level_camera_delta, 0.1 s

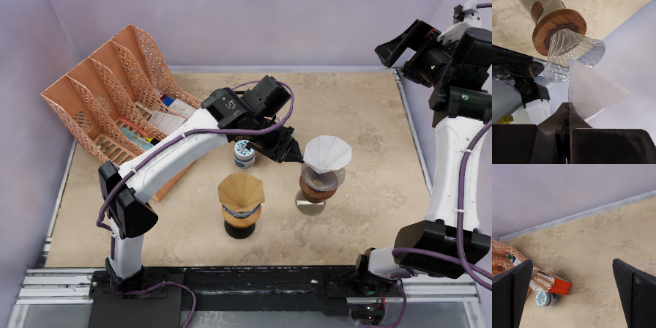R 339 561 587, -17 27 95, 87 49 2, 90. L 119 690 398, 52 84 12, 51 -42 75, 0. Camera 966, 0 88 48, 100 0 0

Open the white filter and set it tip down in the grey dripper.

R500500500500500500501 L500497500500500499500
